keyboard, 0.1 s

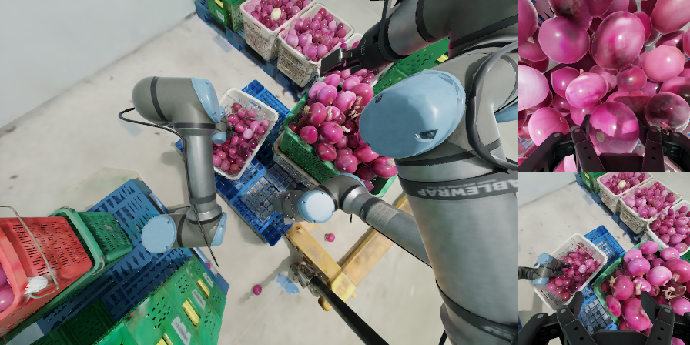R 239 325 356, -9 88 46, 98 0 19, 88. L -170 1020 481, 1 100 0, -87 1 -49, 68. Camera 1381, 6 98 20, 100 -7 0

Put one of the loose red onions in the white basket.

L> f1 x40
